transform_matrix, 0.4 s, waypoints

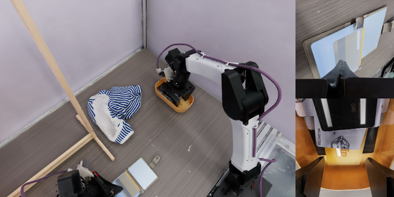R 361 -429 29, 7 -1 -100, -10 -100 0, 59. L 287 9 31, 7 -67 -74, -7 -74 66, 0. Camera 148 6 759, 38 -39 -84, -71 -70 0
right matrix: 0.993 -0.095 0.066 0.361 -0.095 -0.995 -0.011 -0.429 0.066 0.004 -0.998 0.029; gripper: 0.059
left matrix: 0.995 -0.066 0.074 0.287 0.000 -0.744 -0.668 0.009 0.099 0.664 -0.741 0.031; gripper: 0.000

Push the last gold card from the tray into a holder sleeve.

right matrix: 0.991 -0.111 0.073 0.361 -0.111 -0.994 -0.004 -0.428 0.073 -0.004 -0.997 0.027; gripper: 0.058
left matrix: 0.996 -0.054 0.072 0.285 0.005 -0.768 -0.641 0.012 0.090 0.638 -0.764 0.025
